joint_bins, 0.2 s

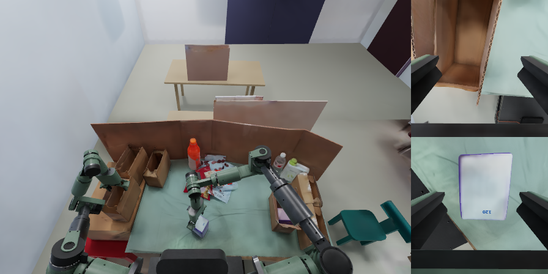R joints 5 97 0 -80 92 80 43, 282 18 163, 0 0 -100, 85 -52 0, 73. L joints 35 62 -79 -110 -72 142 -67, 414 457 270, 1 0 -100, 4 -100 1, 75. Camera -77 -31 1254, 67 0 -75, -1 -100 -1

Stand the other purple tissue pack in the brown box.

128 128 128 129 128 128 128 255 128 128 128 128 128 128 128 255
